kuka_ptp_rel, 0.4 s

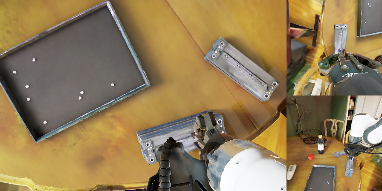R joints -3 8 6 -148 -4 158 79, 447 28 104, 1 0 -100, 96 29 1, 15. Camera 583 223 681, -9 -15 -98, 2 -99 15

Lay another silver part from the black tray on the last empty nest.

PTP_REL {A1 4.88, A2 6.03, A3 1.85, A4 8.52, A5 -2.25, A6 -2.73, A7 8.46}
GRIP(15.3)
